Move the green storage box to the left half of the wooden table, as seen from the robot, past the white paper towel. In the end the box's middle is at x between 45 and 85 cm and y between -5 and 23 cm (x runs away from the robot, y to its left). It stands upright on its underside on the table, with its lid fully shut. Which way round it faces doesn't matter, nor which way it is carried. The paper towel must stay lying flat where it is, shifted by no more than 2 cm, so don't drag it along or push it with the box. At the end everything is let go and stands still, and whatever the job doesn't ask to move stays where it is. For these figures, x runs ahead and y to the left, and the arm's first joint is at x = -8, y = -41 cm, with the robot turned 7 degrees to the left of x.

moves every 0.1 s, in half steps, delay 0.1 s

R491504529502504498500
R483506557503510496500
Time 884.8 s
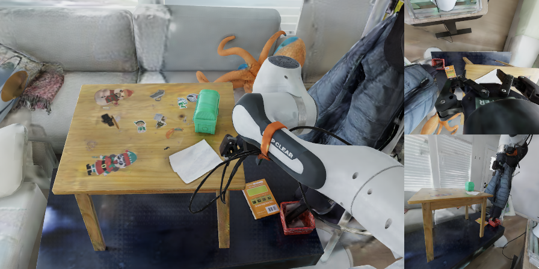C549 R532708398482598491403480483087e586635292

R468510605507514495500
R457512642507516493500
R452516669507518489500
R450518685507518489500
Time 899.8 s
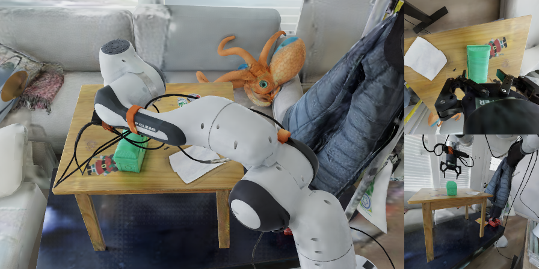C549 R447716434492600506401492512088e541655349

done
